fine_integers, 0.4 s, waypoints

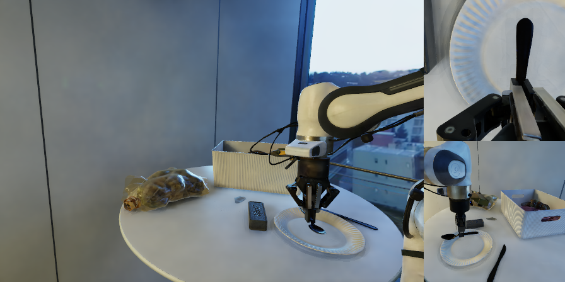R 249 -78 56, -6 4 -100, -74 -67 2, 9. Camera 36 476 338, 73 -66 -15, -67 -75 3
24862,-7794,5647,-28601,12758,1097,915

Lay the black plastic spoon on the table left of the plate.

24300,-2677,6384,-21073,24100,1051,42
